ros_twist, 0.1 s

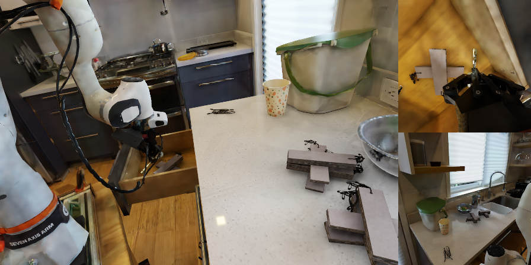R 326 244 -130, -6 12 -99, -46 88 13, 7. Camera 241 -516 369, 33 80 -49, 87 -46 -17

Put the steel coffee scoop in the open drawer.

twist: {linear: {x: 0.000, y: 0.000, z: 0.000}, angular: {x: 0.00, y: 0.00, z: 0.00}}
gripper: {position: 0.000}
